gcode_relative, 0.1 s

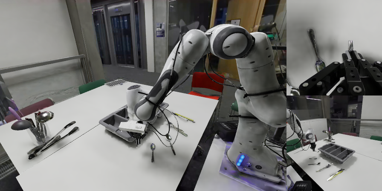R 502 251 100, -2 4 -100, 94 35 -1, 8. Camera 74 717 689, 56 -71 -42, -80 -60 -6

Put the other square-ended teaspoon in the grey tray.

G91 G1 X2.4 Y-1.5 Z12.7 A0.7 B0.7 C3.9 S0.0
